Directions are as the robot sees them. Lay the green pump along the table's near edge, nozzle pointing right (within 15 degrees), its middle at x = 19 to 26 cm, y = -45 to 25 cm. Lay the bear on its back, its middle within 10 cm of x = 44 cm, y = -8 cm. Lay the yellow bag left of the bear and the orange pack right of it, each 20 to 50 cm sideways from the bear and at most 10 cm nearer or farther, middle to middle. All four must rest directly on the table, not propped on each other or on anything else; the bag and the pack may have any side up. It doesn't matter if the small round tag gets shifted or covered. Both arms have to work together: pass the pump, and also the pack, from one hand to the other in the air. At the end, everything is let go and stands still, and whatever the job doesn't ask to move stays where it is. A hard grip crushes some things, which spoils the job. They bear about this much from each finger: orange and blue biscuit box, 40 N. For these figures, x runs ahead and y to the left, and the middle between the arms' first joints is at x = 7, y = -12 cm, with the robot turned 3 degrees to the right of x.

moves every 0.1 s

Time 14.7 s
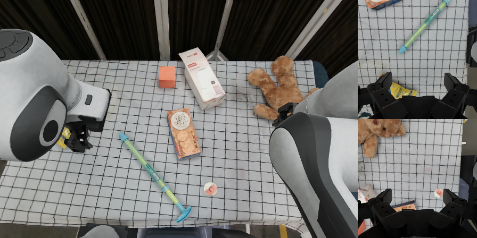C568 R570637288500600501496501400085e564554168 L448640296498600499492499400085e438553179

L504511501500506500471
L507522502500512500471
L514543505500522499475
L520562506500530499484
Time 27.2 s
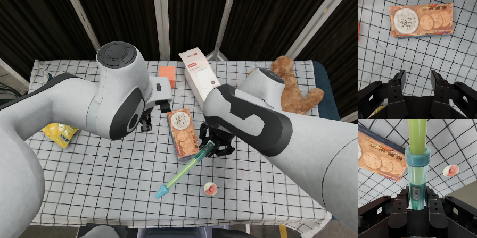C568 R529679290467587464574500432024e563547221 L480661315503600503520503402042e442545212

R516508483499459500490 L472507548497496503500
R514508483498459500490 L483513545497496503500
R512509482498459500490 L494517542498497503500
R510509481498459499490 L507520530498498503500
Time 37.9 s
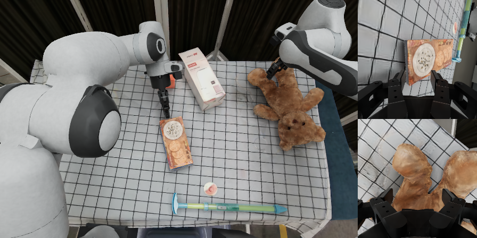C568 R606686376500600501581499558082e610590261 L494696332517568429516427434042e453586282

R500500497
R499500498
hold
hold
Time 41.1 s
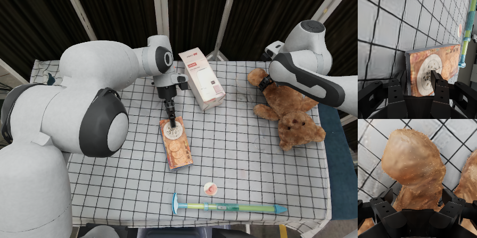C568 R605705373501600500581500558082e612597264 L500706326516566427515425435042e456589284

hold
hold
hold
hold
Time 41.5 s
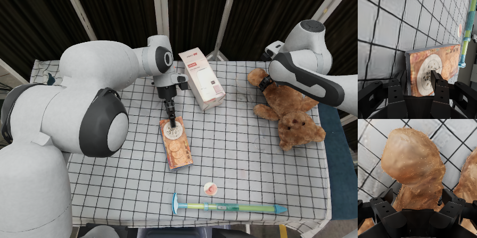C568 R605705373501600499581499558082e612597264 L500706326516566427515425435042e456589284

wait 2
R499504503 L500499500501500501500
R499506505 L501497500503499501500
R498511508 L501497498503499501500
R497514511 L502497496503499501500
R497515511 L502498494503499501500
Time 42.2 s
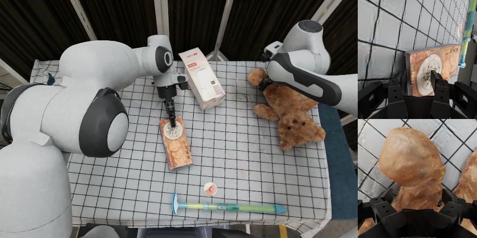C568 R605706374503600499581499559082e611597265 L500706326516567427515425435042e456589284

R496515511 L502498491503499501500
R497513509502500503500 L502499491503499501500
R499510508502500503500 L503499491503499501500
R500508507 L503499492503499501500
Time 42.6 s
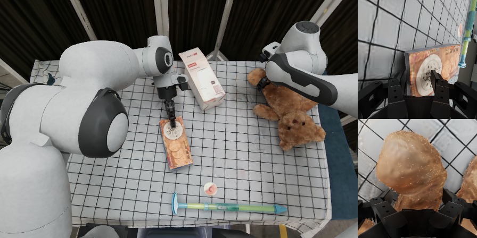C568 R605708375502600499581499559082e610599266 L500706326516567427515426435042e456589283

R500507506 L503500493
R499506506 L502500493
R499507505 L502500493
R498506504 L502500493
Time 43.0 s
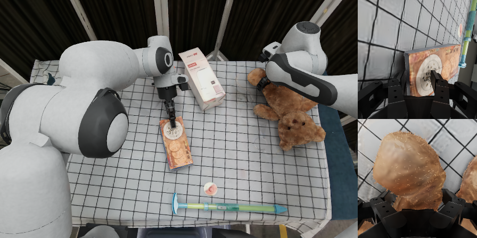C568 R605709375502600500581499559082e610600266 L500706326516567427515426435042e456589283

R499505504 L502500493
R499502503 L502500493
R499499502 L502500493
R500498501 L502500493
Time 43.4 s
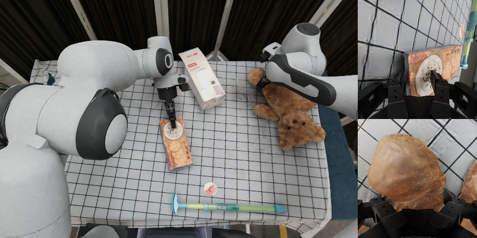C568 R604710376500600500581500558082e611602267 L501706325516569429515427433042e456587282

R500498500 L501500494
R500498498 L500500497
R501499498
R501500497
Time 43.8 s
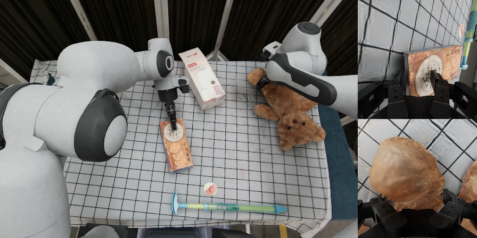C568 R604710377499600501581500558082e611602267 L501706323516569429516427433042e457586281

R501501497 L499500502
R500501497 L499500502
R500501497 L499499502
R500500497 L499499502
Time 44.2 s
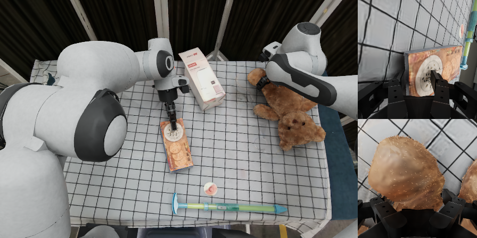C568 R605710377500600501581500559082e611602267 L501706323516569429516427433042e457586281

R500500497 L499499502
R500500497 L499499502
R500500497 L500499502
R500499498
R500499498
hold
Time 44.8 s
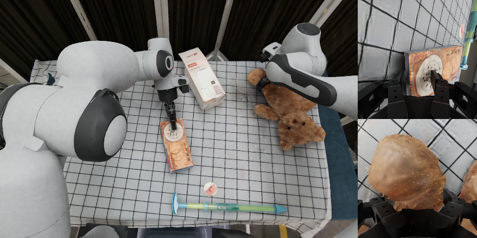C568 R605710376500600500581500559082e611602266 L501706324516569429516428433042e457586281

hold
hold
hold
hold
hold
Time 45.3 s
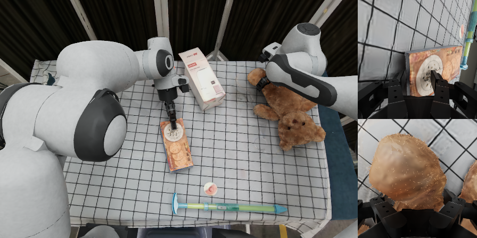C568 R604710376500600500581500559082e611602266 L501706324516569429516428433042e456586281

R500498500500500499460 L500501499499500500460
R500499500500500499460 L500501500499500500460
R500499500500500499460 L500501500499500500461
R501499499500500499460 L500502500500500500470
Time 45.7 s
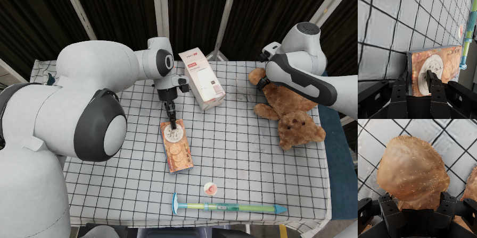C568 R604710376500600500581500559064e611601266 L501705324516569429516427433028e456586282

R502501499500500499460 L500502501500500500472
R502501499500500499460 L500502501500500500472
R502501499500500499460 L500502501500500500472
L500502501
L500502500
L500502500
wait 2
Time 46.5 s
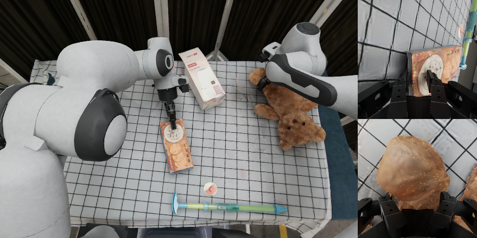C568 R604710376500600500581500559064e611601266 L501705324516568429516427434028e456586282

hold
hold
hold
hold
hold
hold
hold
hold
R500500502
R500500502
R500500502
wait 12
L500500501500500500514
L500499500500500500514
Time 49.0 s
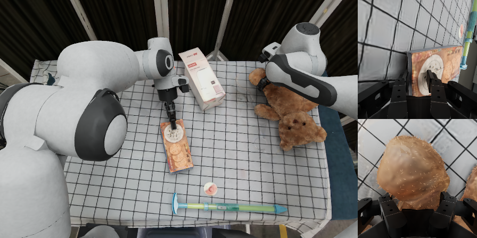C568 R605710376501600500581499559064e611601266 L501706324516569429516427433032e456586282

L501500498500500500514
L501498493499500500507
L500498492
L500497490
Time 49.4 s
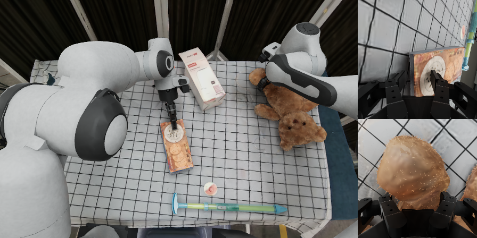C568 R605710376501600500581499559064e611601266 L501707324517569430516428433042e457586282

L500498490
L500499490
L500499490
L500498490
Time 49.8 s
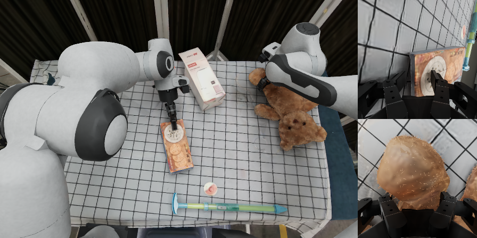C568 R605710376501600500581499559064e611601266 L501707324517569430516428433042e457586282

L500498490
L500498491
L499498491
L499498491
L499498491
L499498491
L499498491499501500460
L499498491499501500460
L499498492499500500462
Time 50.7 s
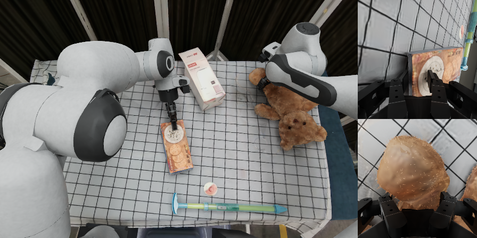C568 R605709376501600500581499559064e611601266 L502706323517569430516428433029e457586281

L499502493499500500469
L498504493499500500473
L498504493499500500473
L498504493499500500473
L498504493
L498504493
L498504493
L498504493
L498504493
L498504493
L498504493
L498504493
L498504493
L498504493
L498504493
L498504493
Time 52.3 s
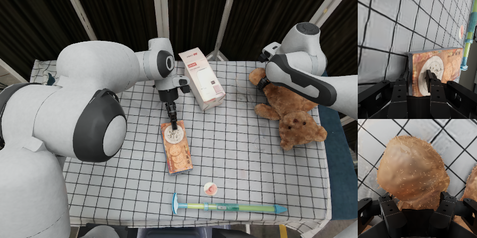C568 R605710376501600500581499559064e611601266 L502706323517569430516428433026e456585281

L498501494499500500514
L498499494499500500508
L498499493499500500508
L499498491
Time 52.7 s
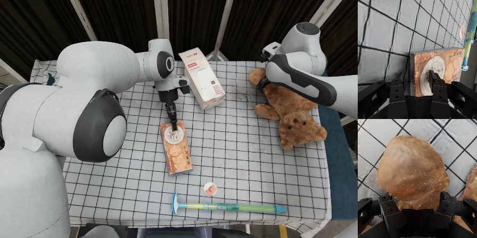C568 R605710376501600500581499559064e611601266 L502706323517569430516428433035e457585281

L499497491
L500497490
L500498490
L500499490
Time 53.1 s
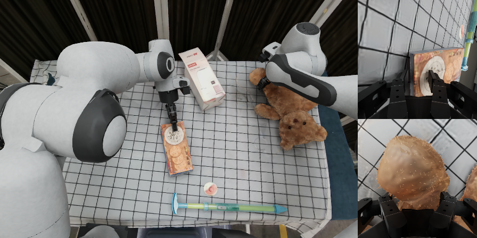C568 R605710376501600500581499559064e611601266 L502706322516569430516428433034e457585281

L499500490
L499501491
L499502491
L499502491
L499502491
L499502491
L499502491
L499502491
L499502491
L499502491
L499502491
L499502491
L499499493499500500506
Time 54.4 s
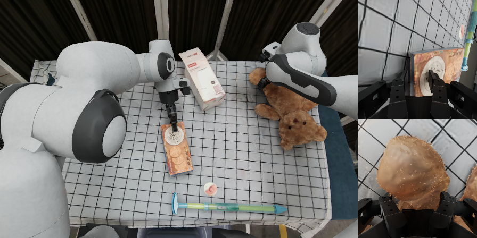C568 R605710376501600500581499559064e611601266 L502706322516569430516428433035e457585281

L499495494499500500506
L499495493
L499494493
L499494492
L499494490
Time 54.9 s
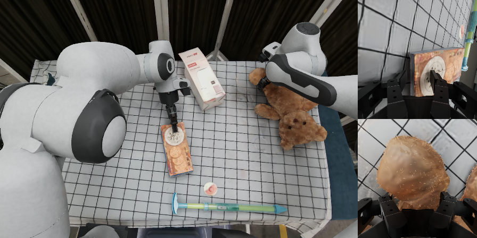C568 R605710376501600500581499559064e611601266 L502706321516569430516428433040e457585281

L500495490
L500495490
L500496490
L500497490
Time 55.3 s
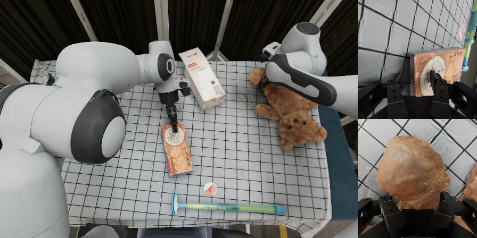C568 R605710376501600500581499559064e611601266 L502707321516570430516428432040e457584280

L500498490
L500498490
L500498490
L499499491
L499498491
L499498491
L499498491
L499498491
L499498491
L499498491
L499498491
L499498491
L499495491
L499492491
L499490491
L499488491
L499488491
L499489491
L499490491
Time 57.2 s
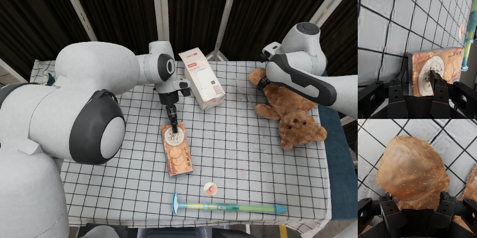C568 R605710376501600500581499559064e611601266 L502706321516570430516428432040e456583280

L499490493
L499490493
L500490494
L500491496
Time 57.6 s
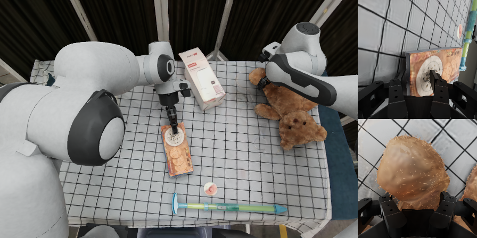C568 R605710376501600500581499559064e611601266 L502705319517569430516428433040e456582279

L499493498
L499495500
L499498500
hold
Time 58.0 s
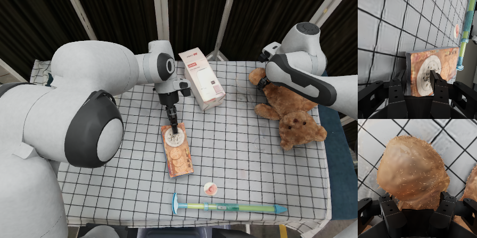C568 R605710376501600500581499559064e611601266 L502703319517569429516427433040e456581279

L499502501
L499502501
hold
hold
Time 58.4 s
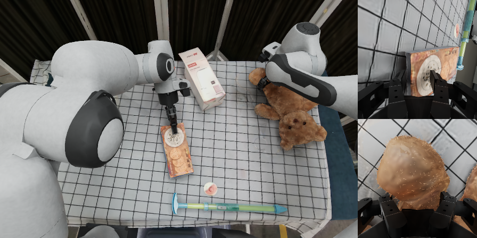C568 R605710376501600500581499559064e611601266 L502703318516569429516427433040e456581279

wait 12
L501500502
L501500502
hold
hold
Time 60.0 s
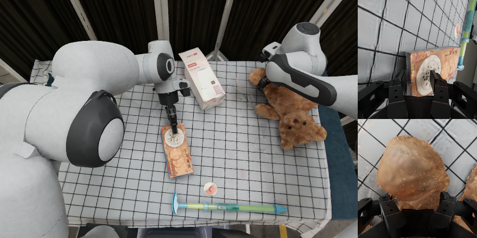C568 R605710376501600500581499559064e611601266 L502704319516569429516427433040e457582279

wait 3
L501501496
L502502494
L502503491
L502504489
L501504490
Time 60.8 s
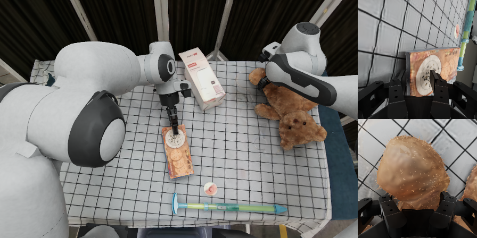C568 R605710376501600500581499559064e611601266 L503704318516568428516427434040e457582279

L500504491
L499504493
L499505495
L499505496
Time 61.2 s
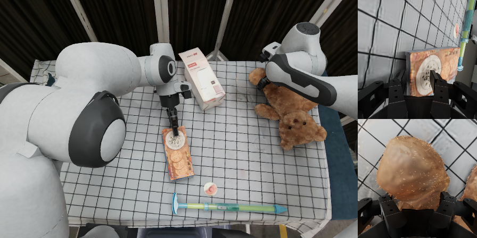C568 R605710376501600500581499559064e611601266 L503705317516567428516426434040e457582279

L499506496
L499506497
L499505497
L499505497
L499504498
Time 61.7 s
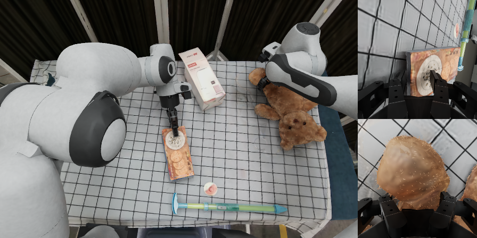C568 R605710376501600500581499559064e611601266 L503705316516567428516426435040e457582279

L499504498
L499503498
L499501497
L500500497
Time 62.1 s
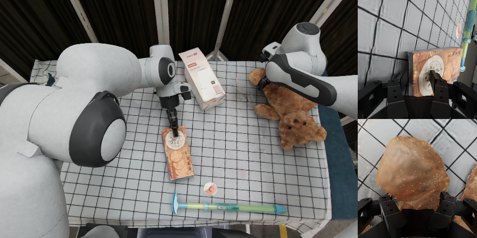C568 R605710376501600500581499559064e611601266 L503706316516568429516427434040e457582279

L500500497
L499500497
L499500497
L499500498
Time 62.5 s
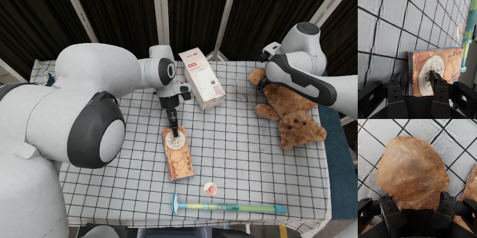C568 R605710376501600500581499559064e611601266 L503706316517569430516428433040e457581279

L499500498
hold
hold
L500500499499500500460
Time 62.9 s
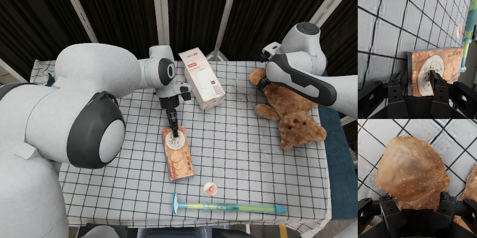C568 R605710376501600500581499559064e611601266 L503706316516569429516427433038e457581278

L500500499499500500460
L500500500499500500464
L500501500499500500470
L500501502500500500470
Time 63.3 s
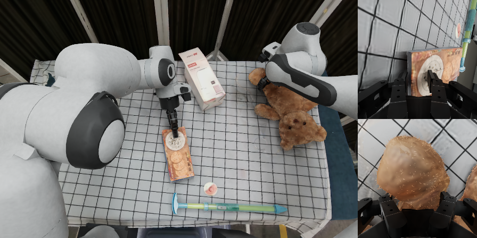C568 R604710376501600500581499559064e611601266 L503706315517568429516427433030e457581278

L500501502500500500470
L500501502
L500501502
L500501502
L500501502
L500501502
L500501502
L500501502
L500501502
L500501502
L500501502
L500501502
L500501502
R500486500499500499490 L495492502499500498490
R500471500498500499490 L491483503497500496490
R495447493497505498490 L482465504495501492490
R491424489496510497490 L476449505493501489490
R478426472496521496490 L470436508492500487471
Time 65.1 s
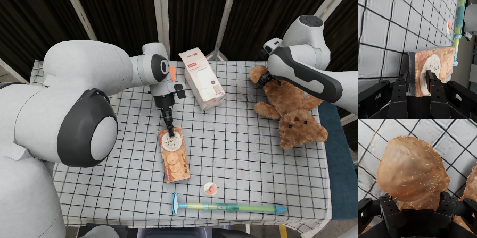C568 R601701374499600496584503554063e610596264 L498700315520563425510423437027e453579278

R466436456497531495490 L467430510492500487473
R457457441497537494490e490435460 L461432511493500488473
R454474432497540494490e489439458 L457436511494501489473
R454483431499542495490 L453441511494501490490
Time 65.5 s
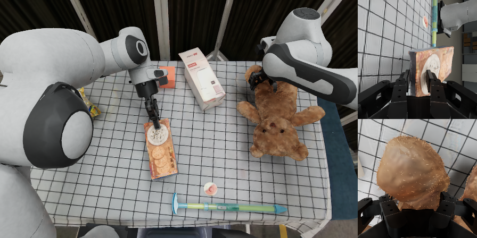C568 R587689359499600491598503522063e608581256 L486683316528555421500418443026e445574275

R456486434500542496490 L449445511495501491490
R457485439501543496490 L445447512495501492490
R457483444502543495490 L442448512495501493490
R455483451503543494490 L440448513495502494490
